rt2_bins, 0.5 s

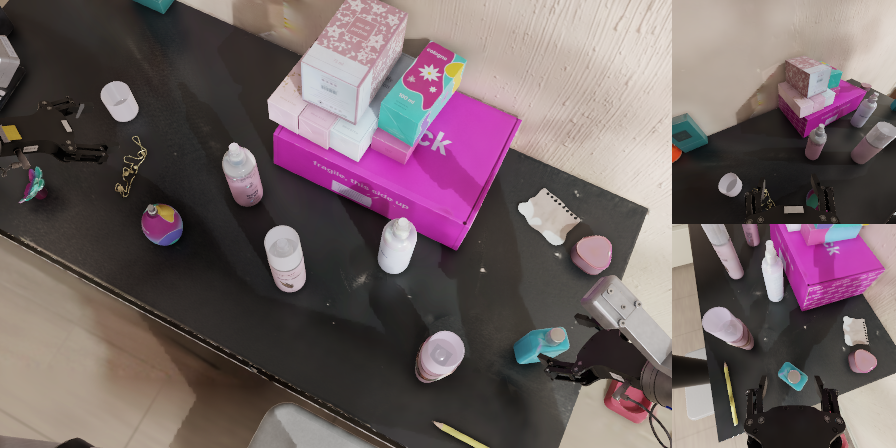R 410 -163 162, 19 56 -81, 94 -33 -1, 69. L 367 535 229, 70 -39 -60, -48 -88 0, 70. Camera 120 31 1030, 32 17 -93, 46 -89 0

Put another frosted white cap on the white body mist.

0 98 160 145 158 116 159 0 128 128 128 128 128 128 0
